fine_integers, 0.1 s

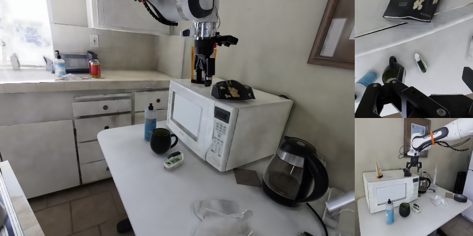R 699 -98 374, 8 -6 -99, -55 -84 1, 88. Camera 69 -517 526, 71 60 -38, 67 -74 9
69865,-9828,37438,29730,-8883,1535,8820

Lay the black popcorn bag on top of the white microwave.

69054,-9585,37625,29862,-9364,1438,8820
